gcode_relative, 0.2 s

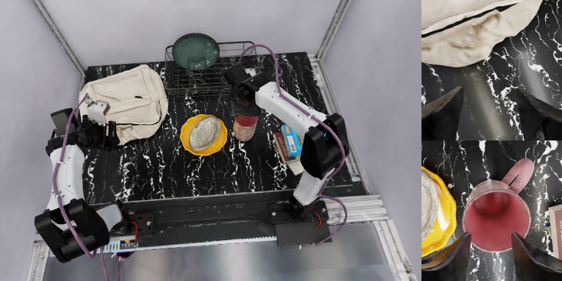R 339 -148 153, 47 -10 -88, -9 -99 7, 45. L 279 343 147, 66 -24 -71, -34 -94 0, 59. Camera -188 -5 932, 48 -1 -88, -7 -100 -2

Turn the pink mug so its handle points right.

T1 G91 G1 X-0.1 Y-0.1 Z0.4 A0.2 B0.0 C0.0 S45.9
T2 G91 G1 X0.0 Y0.0 Z0.0 A0.0 B0.0 C0.0 S59.7
